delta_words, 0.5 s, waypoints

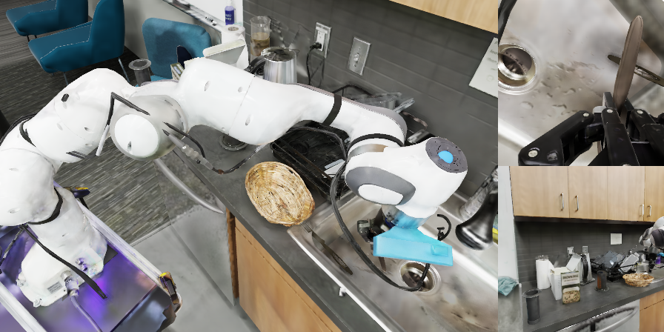R 300 687 429, -1 99 15, -99 -3 16, 10. Camera 851, 0 70 71, 100 0 0

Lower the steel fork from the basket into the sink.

R right 18 down 127 away 5 ccw 1 tipright 2 close 10
